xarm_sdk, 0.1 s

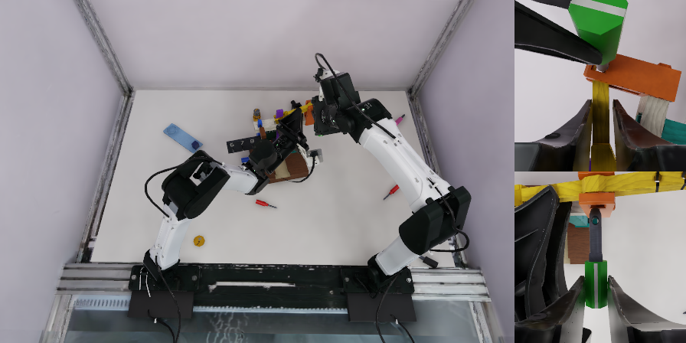R 374 -135 266, 68 16 -72, 22 -98 -1, 20. L 429 -86 243, 68 -69 25, 7 -28 -96, 16. Camera -185 27 990, 49 1 -87, 1 -100 -1
right.set_servo_cartesian([373.9, -134.8, 266.5, -179.6, -43.9, 12.4])
right.set_gripper_position(195)
left.set_servo_cartesian([428.6, -85.6, 242.5, -75.3, -8.3, -137.9])
left.set_gripper_position(155)

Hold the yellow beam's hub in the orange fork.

right.set_servo_cartesian([377.8, -136.0, 268.5, -179.5, -44.6, 12.8])
right.set_gripper_position(0)
left.set_servo_cartesian([428.7, -85.6, 242.6, -75.3, -8.3, -137.8])
left.set_gripper_position(0)
